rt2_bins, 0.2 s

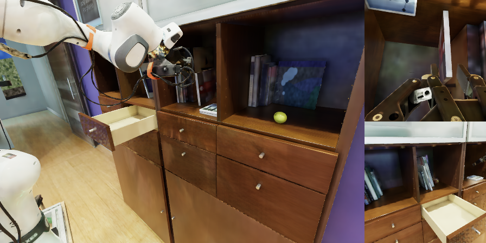R 658 -15 166, 79 18 -59, -29 95 -9, 31. Camera 177 -605 252, 55 75 -36, 79 -61 -7

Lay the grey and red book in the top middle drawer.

0 133 131 123 128 128 128 165
